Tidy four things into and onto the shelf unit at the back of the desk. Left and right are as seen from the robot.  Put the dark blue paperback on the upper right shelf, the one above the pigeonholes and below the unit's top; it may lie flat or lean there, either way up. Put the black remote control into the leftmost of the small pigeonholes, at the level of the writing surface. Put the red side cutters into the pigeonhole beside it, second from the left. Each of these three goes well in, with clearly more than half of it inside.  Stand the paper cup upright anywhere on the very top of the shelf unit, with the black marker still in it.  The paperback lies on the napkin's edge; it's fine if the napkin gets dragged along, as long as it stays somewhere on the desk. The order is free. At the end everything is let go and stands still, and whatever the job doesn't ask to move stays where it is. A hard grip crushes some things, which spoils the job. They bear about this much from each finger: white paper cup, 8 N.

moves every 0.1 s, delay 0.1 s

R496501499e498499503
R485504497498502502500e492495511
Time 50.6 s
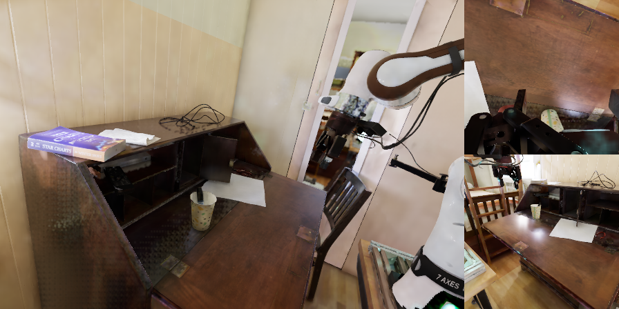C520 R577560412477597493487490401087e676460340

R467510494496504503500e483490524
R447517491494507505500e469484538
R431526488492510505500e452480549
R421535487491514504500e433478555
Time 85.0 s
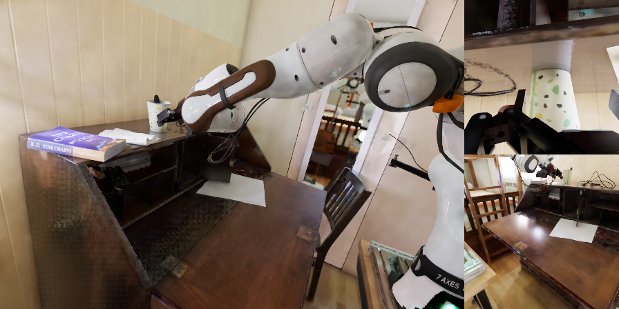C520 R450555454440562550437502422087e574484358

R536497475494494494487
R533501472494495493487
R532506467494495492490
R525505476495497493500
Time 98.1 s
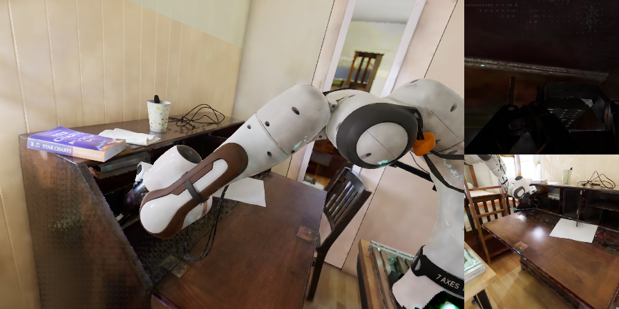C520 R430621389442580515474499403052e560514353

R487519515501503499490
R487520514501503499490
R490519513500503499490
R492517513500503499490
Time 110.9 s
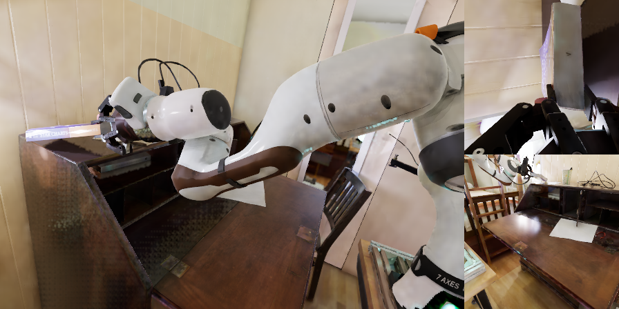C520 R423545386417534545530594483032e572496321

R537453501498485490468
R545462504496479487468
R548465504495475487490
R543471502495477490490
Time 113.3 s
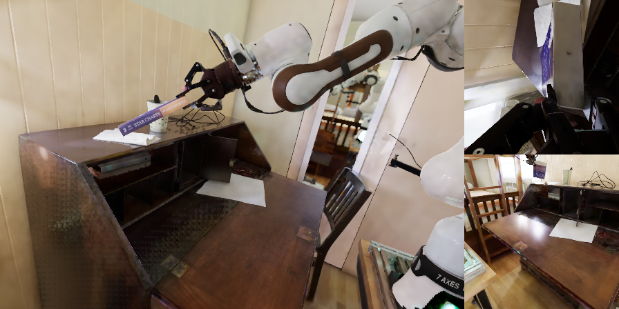C520 R469526409420560510560580497031e625459383

R524490532497505507490
R525490532498505508490
R529489536498505508490
R524488531498504508490
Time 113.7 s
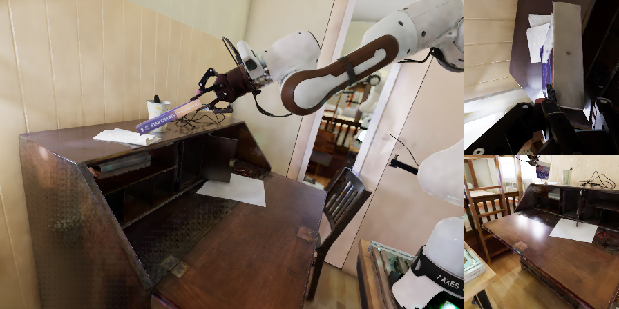C520 R477528418420559514559581494031e630459384

R525488532498505508490
R526486532498505508490
R529486536498505508490
R524485530499504508490
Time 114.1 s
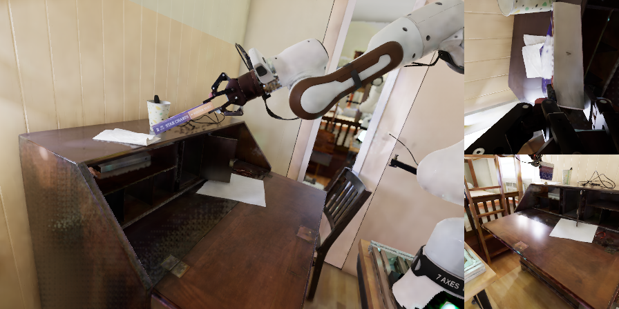C520 R485529427421558518558581491031e636459385

R525485532499504509490
R526485532499505509490
R529485536499506509490
R524484530499505509490
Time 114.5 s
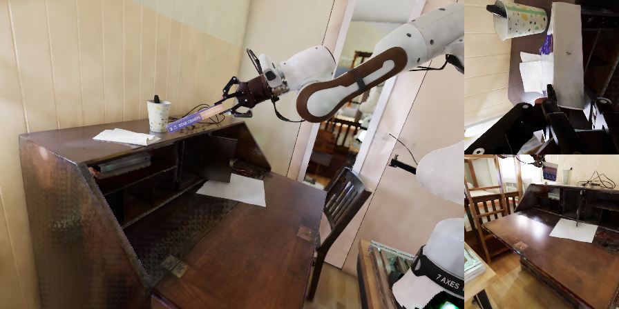C520 R494531436421557522556582489031e641459386

R525484532499504509490
R526484533499504509490
R530484536499505509490
R525483531499505509490
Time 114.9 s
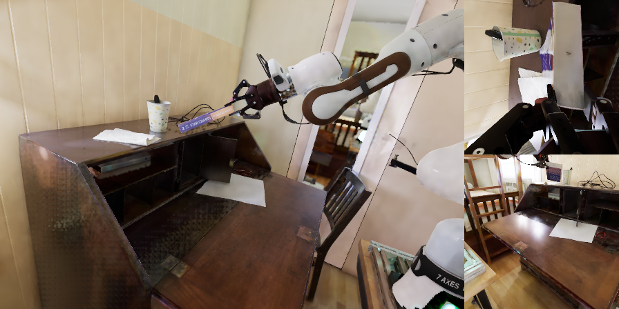C520 R502532445421556526554583487031e645460386

R526484533500505509490
R527484534500505509490
R530485538500505509490
R526485533500505509490
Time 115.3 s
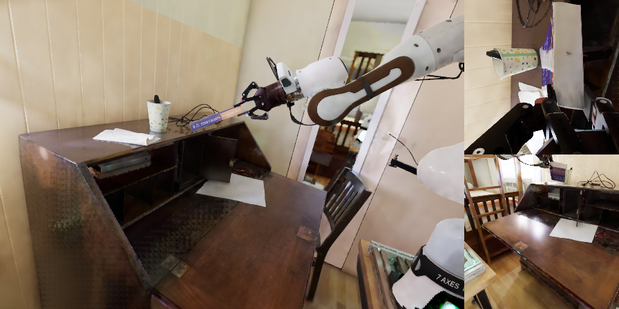C520 R510532453422554530552584484031e650461387

R528486535500505509490
R529486535500505509490
R531487539501506509490
R526487533501505509490
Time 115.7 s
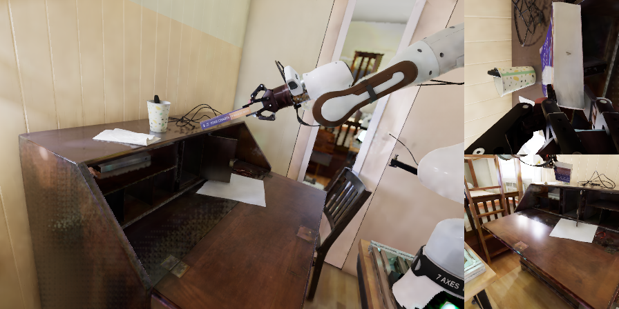C520 R518532462422553534550585482031e655463389

R527487535501505509490
R528488536501505509490
R532488540501506509490
R527487536501505509490
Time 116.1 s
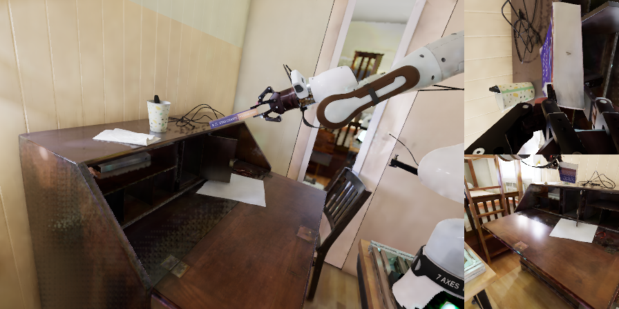C520 R526534470423552538548586480031e660465390

R527487538501505509490
R527488540501506508490
R529489545501507508490
R524488539501506508490
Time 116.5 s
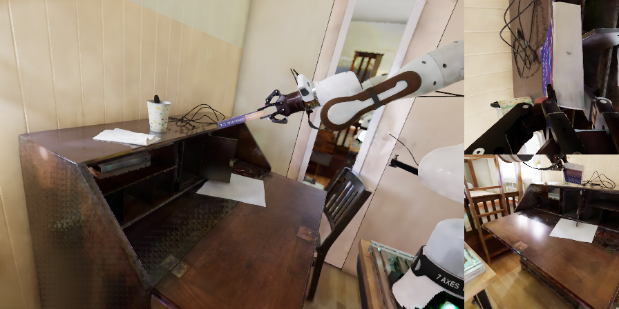C520 R535535479424550541545586478031e664467392

R525490540502506508490
R526492542502506507490
R529495546502507507490
R523493540502506507490
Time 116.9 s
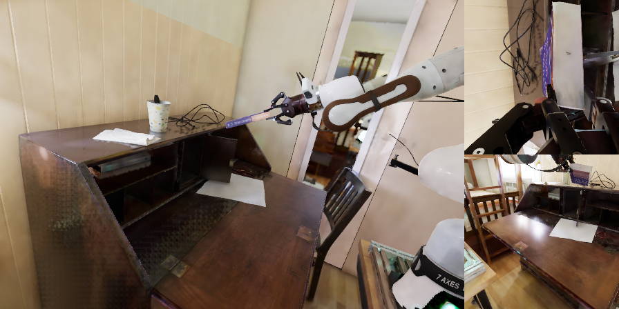C520 R543537488426549545543587476031e668470394

R522495541501505507490
R521497542501505507490
R523500546501506507490
R518501540501505506490
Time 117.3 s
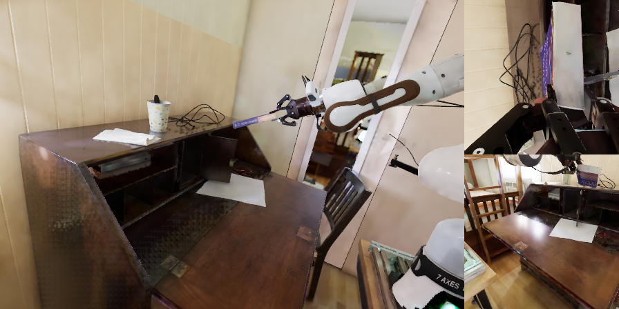C520 R551538497428548549541588474031e670473396

R516505541501506506490
R514509543501506506490
R515512548501507505490
R511508542502506506490
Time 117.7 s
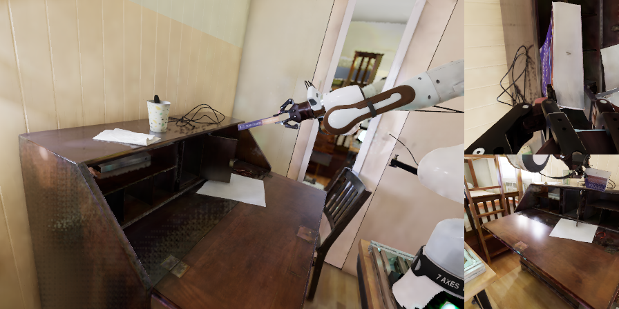C520 R557543506430548553540587472031e671476399

R507511542502506506490
R503516543502506506490
R501523546501506506490
R499519540501505506490
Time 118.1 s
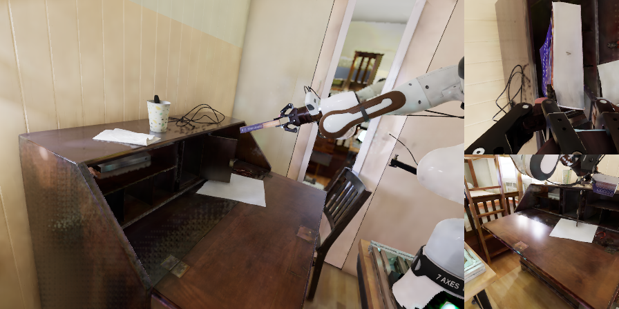C520 R560549515432548556539588471031e669480405

R495521539501505506490
R494522537501505506490
R493523536501506505490
R493522533501505505490
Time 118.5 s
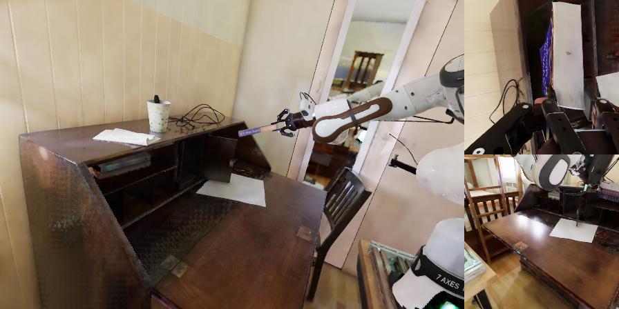C520 R560556523433548557537588470031e665486411

R494518528501505505490
R495515525501504505490
R497513523501504505490
R499511521501504504490
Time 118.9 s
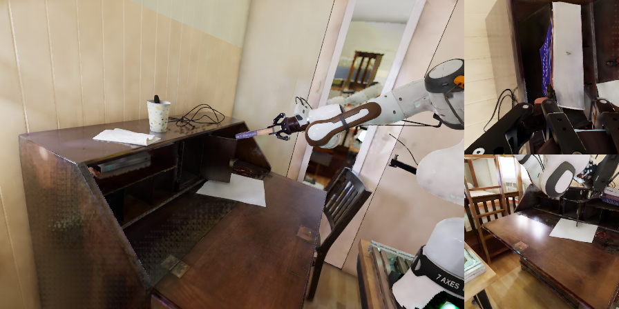C520 R557561528434547558536588470031e661490415

R499510520501505504490
R499510518501504504490
R498510517501504504490
R498510517501504504490
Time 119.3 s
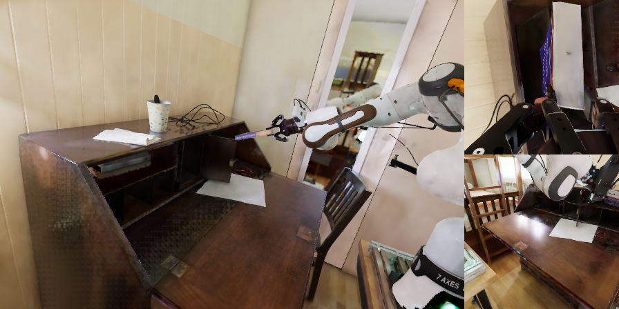C520 R557564531435547559536588469031e660492417

R500509516501504504490
R500507514501504504490
R501505512501504504490
R501504510501503504490
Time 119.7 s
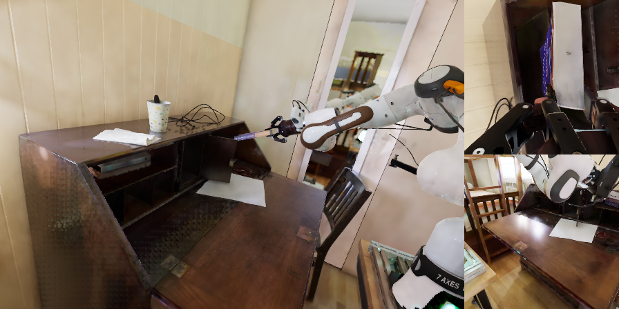C520 R556565532435547560535588469031e659494419

R502503510501503503490
R502503510501503503490
R501504508501503503490
R500503505
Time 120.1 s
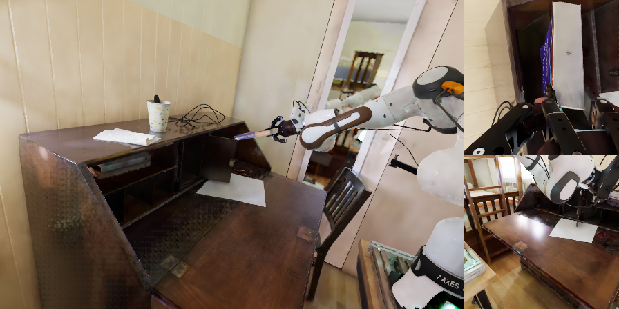C520 R557566534435545561533589469031e658495419

R499502502
hold
hold
R501498500
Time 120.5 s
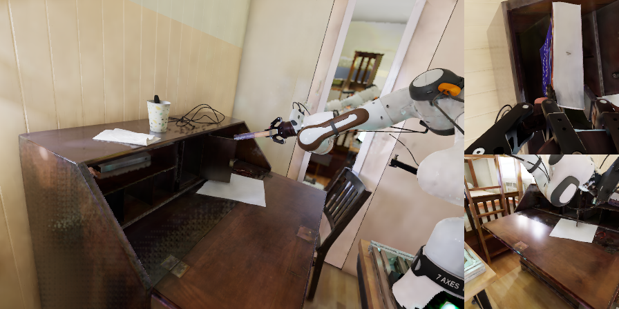C520 R556567535435544562531590469031e657496420

hold
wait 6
R488504501501500501490
R476508504502500502490
R463513507504500504490
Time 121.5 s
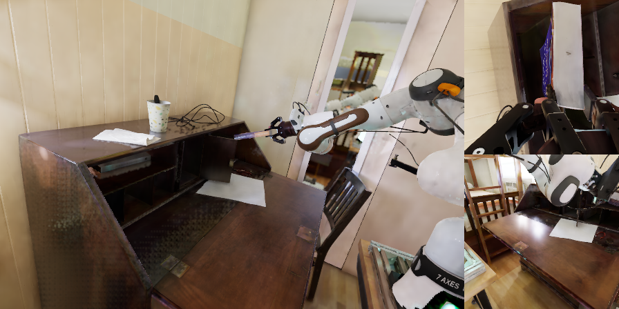C520 R555566535435543562531590470031e656497421

R454517511505500505490
R450519514506500506490
R464517514505500505490
R466517516505501506490
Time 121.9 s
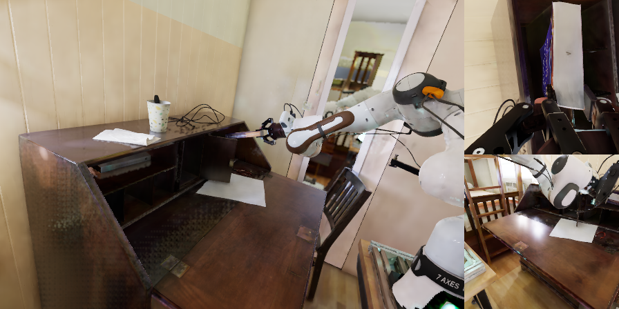C520 R543569536433539563528592473031e647502424

R467517518505501506490
R463519520506501506490
R470516517505501505490
R466517516505501505490
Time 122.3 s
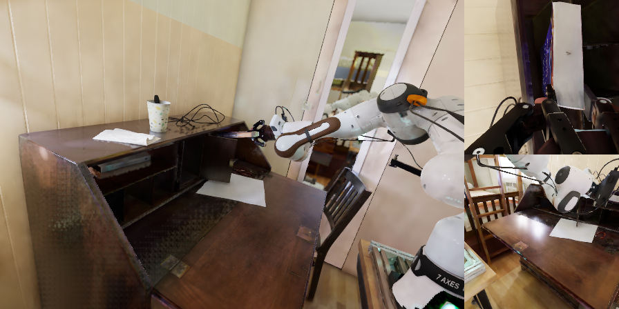C520 R533573538431533564524594477031e639511428

R464518517505502505490
R460518518505502506490
R468516516504502505490
R469516516504502505490
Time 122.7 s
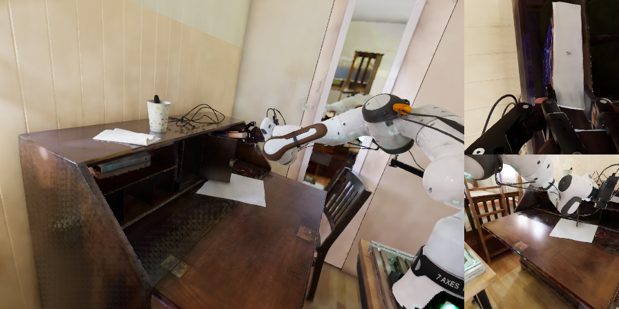C520 R522576541430528565520596480031e631521429

R474515515504502505490
R477513515504502504490
R480514514504501504490
R486513512503501502490
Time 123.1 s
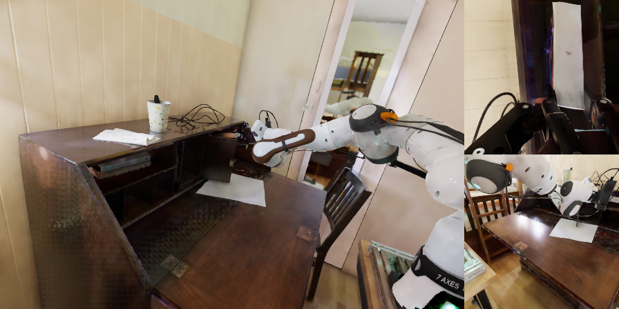C520 R513578543429523567516597483031e623530429

R490514512
R493515511501501501490
R492513510
R494513508
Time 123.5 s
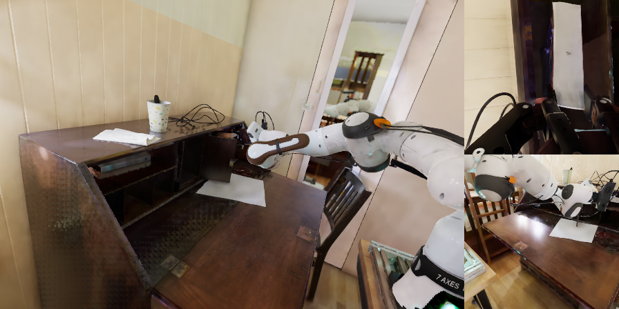C520 R509579544429520567514598486031e619537428

R495514508501501500490
R495515507
R494515507
R495515506
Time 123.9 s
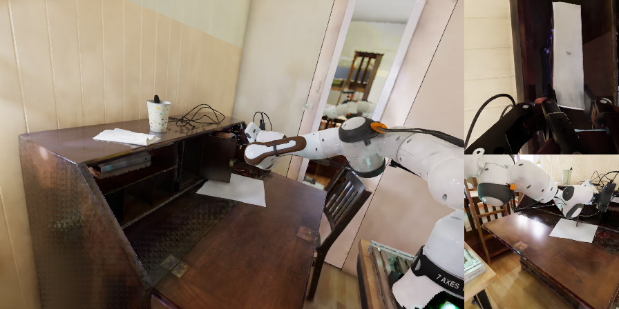C520 R506579545429519568513598487031e616541427

R498514505
R501513505
R503512504
R503512504
